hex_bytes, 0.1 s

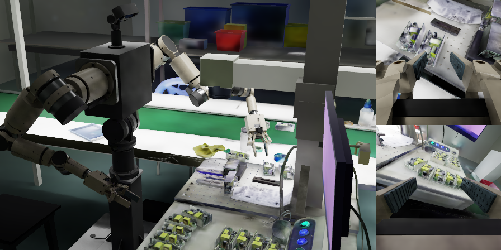R -180 756 1301, 87 38 -33, -22 -29 -93, 76. L 321 773 1755, 12 71 -70, -99 0 -16, 43. Camera 833, 0 34 94, 100 0 0

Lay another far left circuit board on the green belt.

8008008008008008000007E87FE81A7DD7FF822704
